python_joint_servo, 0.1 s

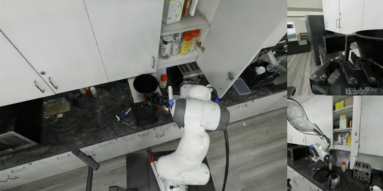R joints -14 17 -3 -135 80 85 29, 477 134 475, 12 99 -2, 99 -12 -6, 30. Camera -89 198 1412, 55 -4 -84, -7 -100 0
arm.servo_j([-0.242, 0.294, -0.061, -2.356, 1.405, 1.490, 0.514])
arm.gripper.move(0.030)

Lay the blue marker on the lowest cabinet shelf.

arm.servo_j([-0.281, 0.291, -0.114, -2.333, 1.320, 1.434, 0.516])
arm.gripper.move(0.029)
